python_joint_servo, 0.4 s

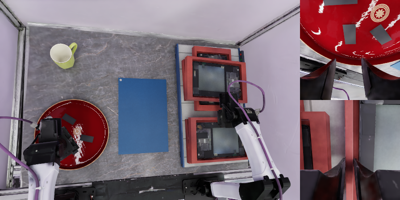R joints 0 104 81 -69 40 91, 332 -381 102, 0 -63 -77, -100 -1 1, 13. L joints 6 82 57 -64 -2 -29, 207 313 84, 1 3 -100, 57 -82 -1, 44. Camera 307 171 900, 13 -23 -96, -1 -97 23
right.servo_j([0.000, 1.822, 1.422, -1.196, 0.697, 1.583])
right.gripper.move(0.013)
left.servo_j([0.101, 1.436, 0.999, -1.118, -0.031, -0.503])
left.gripper.move(0.044)

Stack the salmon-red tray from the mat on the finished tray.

right.servo_j([-0.001, 1.831, 1.401, -1.186, 0.715, 1.584])
right.gripper.move(0.000)
